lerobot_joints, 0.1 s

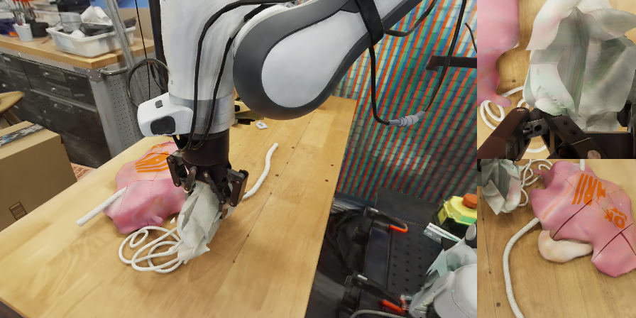R joints -9 12 37 -122 -9 131 -60, 498 259 101, -2 1 -100, -100 -6 2, 55. Camera 291 539 447, 39 -72 -57, -87 -50 4
{"j1.pos": -9.4, "j2.pos": 12.5, "j3.pos": 37.4, "j4.pos": -122.1, "j5.pos": -8.6, "j6.pos": 131.2, "j7.pos": -60.4, "grip.pos": 65}

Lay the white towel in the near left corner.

{"j1.pos": -9.6, "j2.pos": 10.7, "j3.pos": 37.5, "j4.pos": -123.7, "j5.pos": -8.3, "j6.pos": 132.3, "j7.pos": -60.5, "grip.pos": 18}
